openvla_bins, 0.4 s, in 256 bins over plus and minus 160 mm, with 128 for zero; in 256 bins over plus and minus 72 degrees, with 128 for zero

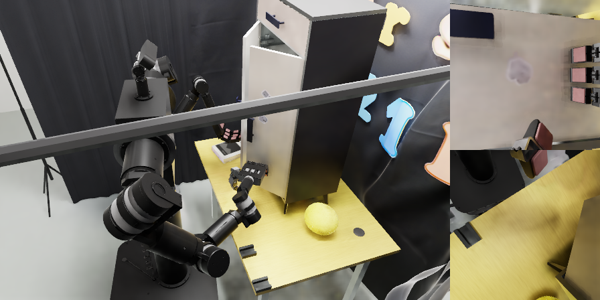R 94 187 1723, -58 -1 82, 80 17 57, 117, tips -36 86 166, 62 208 225, 61 237 201, 58 255 169. L 84 -174 2008, 65 -15 74, -44 -88 21, 79, tips -26 -97 159, -6 -180 187, -11 -202 161, -12 -218 130. Base. Camera 1475, 0 -79 -62

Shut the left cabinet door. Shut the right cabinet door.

139 108 153 129 133 131 255 128 128 128 128 128 128 128 128 128 127 128 128 156 139 113 129 109 116 164 128 128 128 128 128 128 128 128 128 128 128 128 128 128 128
